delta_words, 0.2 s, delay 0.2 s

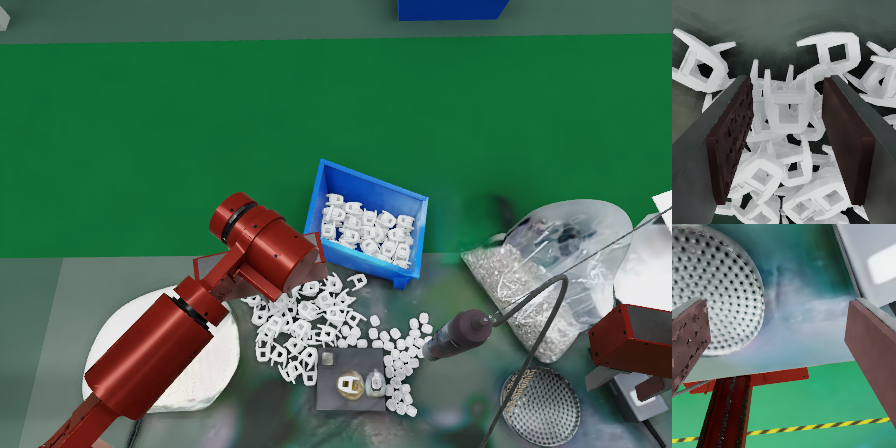R 370 639 28, -5 97 -26, 98 0 -18, 59. L -102 700 172, 1 100 0, 97 -1 22, 31. Camera 739, -1 92 38, 100 1 0

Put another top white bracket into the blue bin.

R right 0 open 1 L down 4 close 13
